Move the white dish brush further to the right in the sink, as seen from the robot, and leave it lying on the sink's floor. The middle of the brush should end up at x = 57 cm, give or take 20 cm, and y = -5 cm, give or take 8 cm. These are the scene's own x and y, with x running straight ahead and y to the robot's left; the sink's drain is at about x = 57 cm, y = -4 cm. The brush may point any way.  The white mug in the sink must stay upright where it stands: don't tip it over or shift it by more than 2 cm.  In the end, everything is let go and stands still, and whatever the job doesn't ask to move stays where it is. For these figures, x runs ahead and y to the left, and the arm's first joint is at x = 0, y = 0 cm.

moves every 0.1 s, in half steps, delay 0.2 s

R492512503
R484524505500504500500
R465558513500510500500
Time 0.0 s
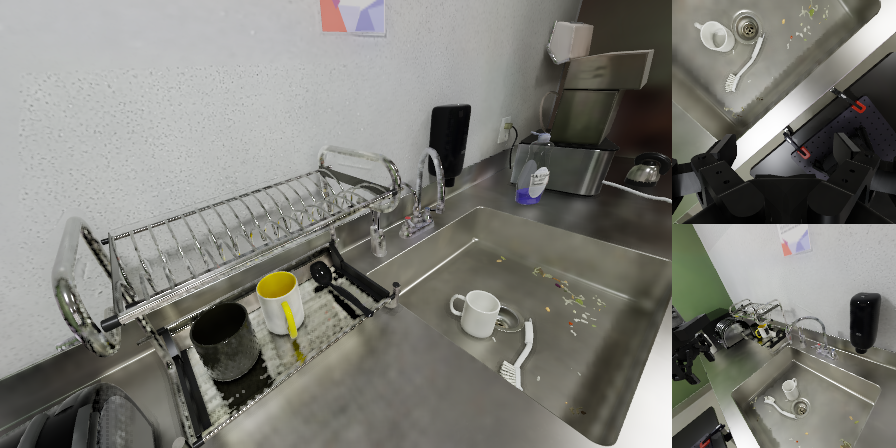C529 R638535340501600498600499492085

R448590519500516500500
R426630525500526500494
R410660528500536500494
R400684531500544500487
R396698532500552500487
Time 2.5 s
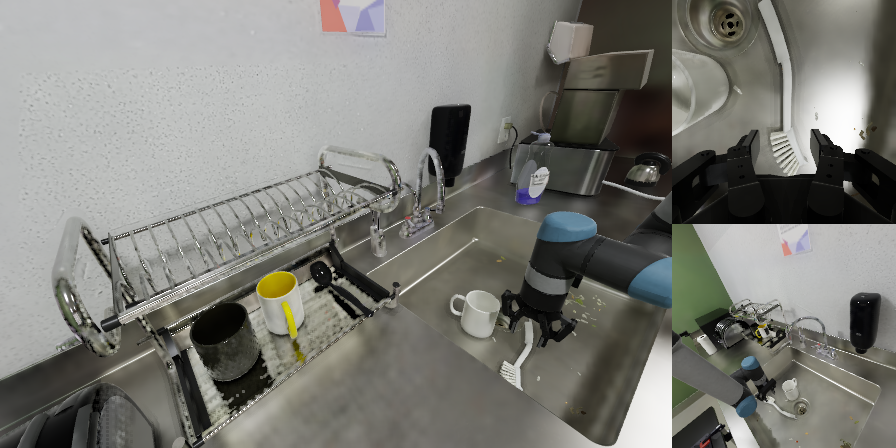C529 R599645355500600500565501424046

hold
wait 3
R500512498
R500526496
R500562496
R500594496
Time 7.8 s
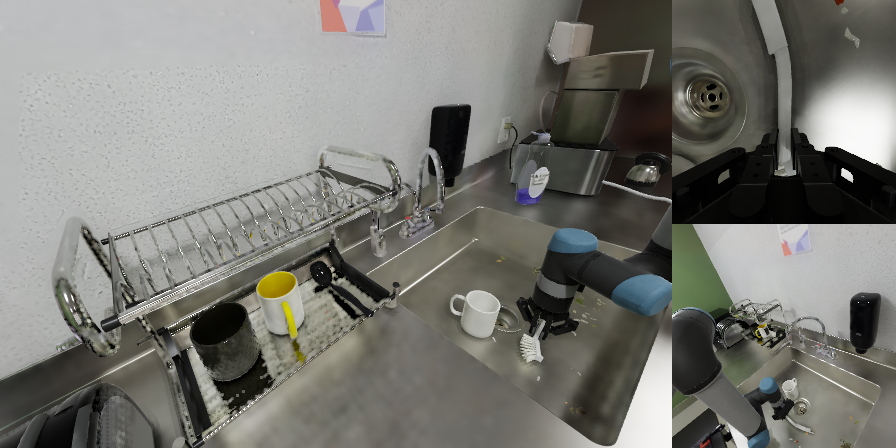C529 R620665371500600500565500424011

hold
hold
hold
hold
hold
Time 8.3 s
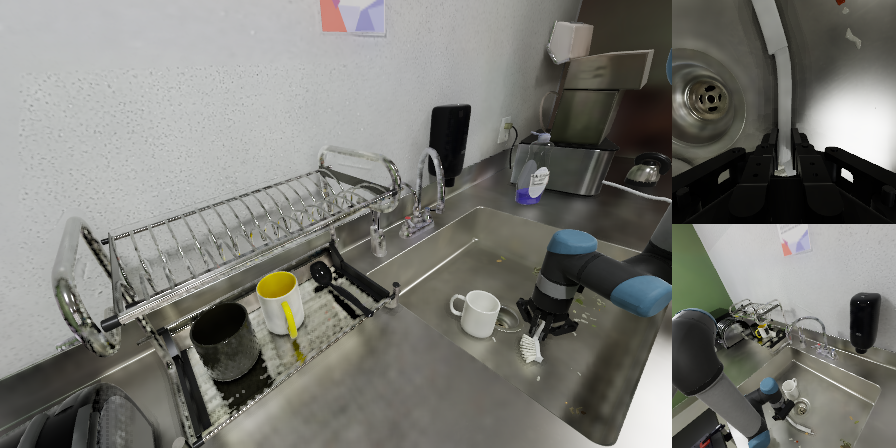C529 R620666372500600500565500424011

hold
R500498498500500500535
R500498498500500500535
R500496498500500500535
R500494500500500500535
R500486500500500500529
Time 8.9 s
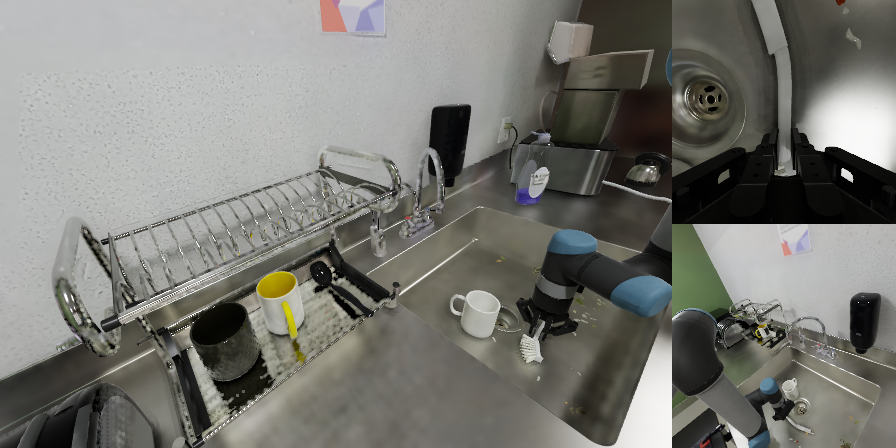C529 R620666372500600500565500424017

R498478500500500500514
R498452500
R500430500
R500394500
R500366498
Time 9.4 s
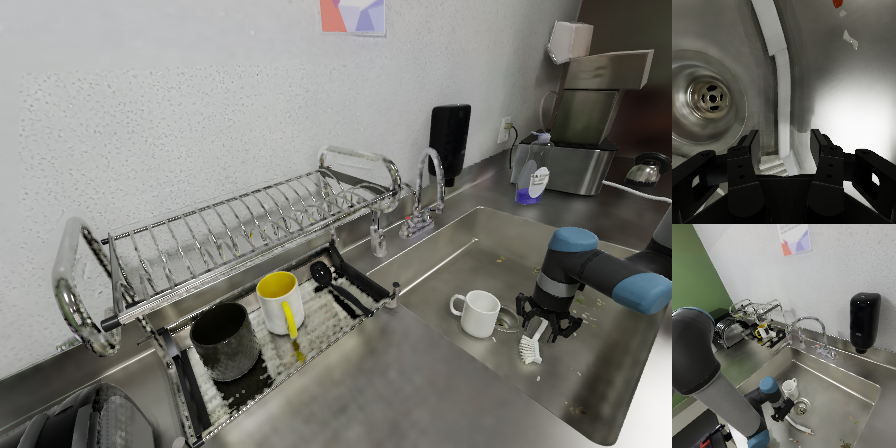C529 R620663372500600500565500424046

R500338498
R500322498
R500326498
R500338498
R500372496
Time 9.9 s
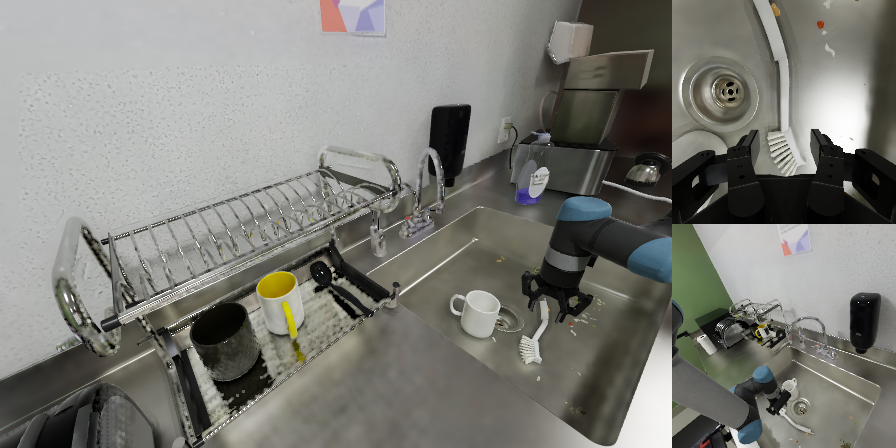C529 R620641372500600500565500424046

R500400496
R500436496
R500462496
R500480498
R500490498
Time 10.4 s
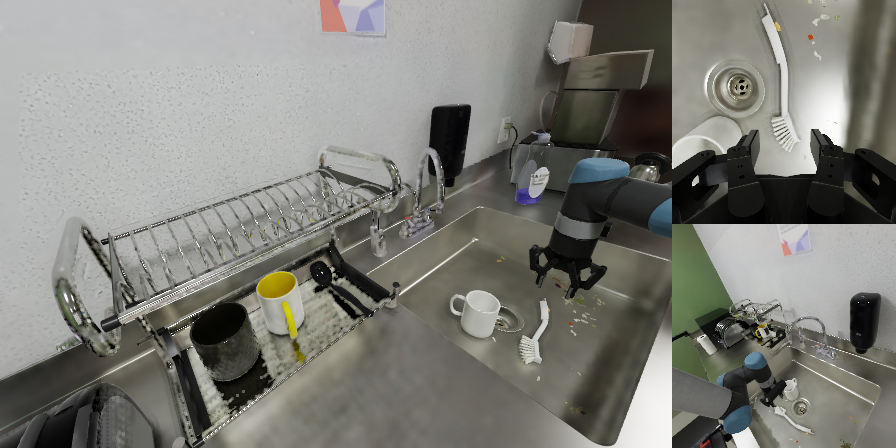C529 R620625372500600500565500424046

R500494498
R500496498
hold
hold
hold
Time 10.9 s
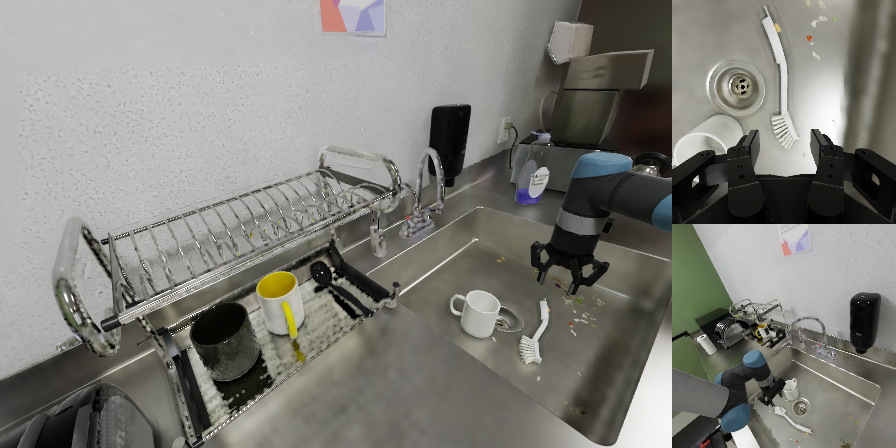C529 R620623372500600500565500424046

hold
hold
hold
hold
hold
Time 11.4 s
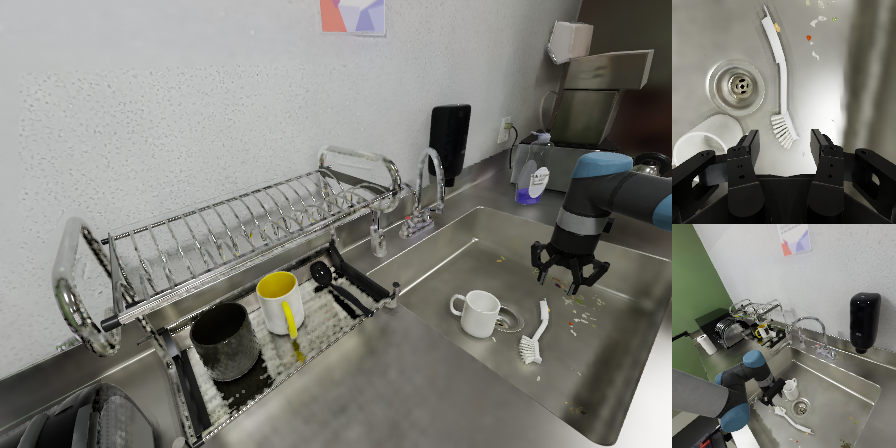C529 R620623372500600500565500424046

hold
hold
hold
hold
hold
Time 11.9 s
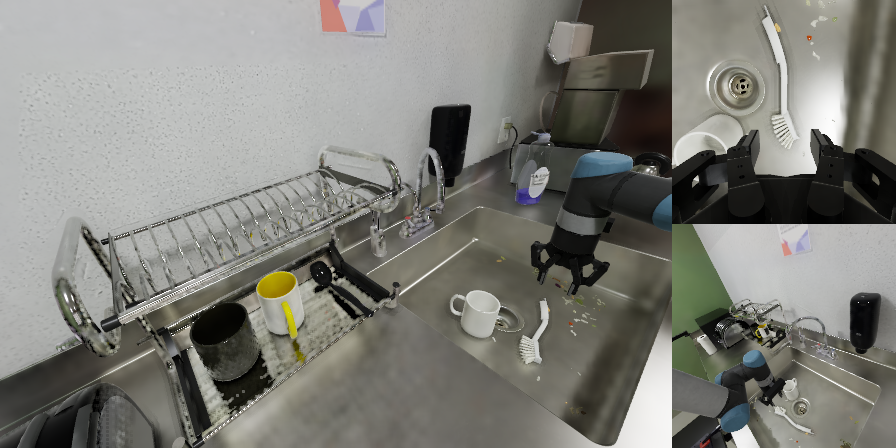C529 R620623372500600500565500424046

hold
hold
hold
hold
hold
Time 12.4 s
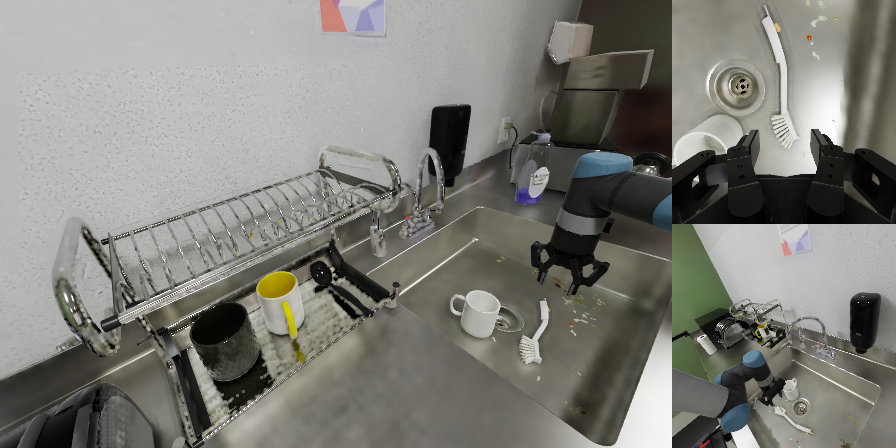C529 R620623372500600500565500424046

done
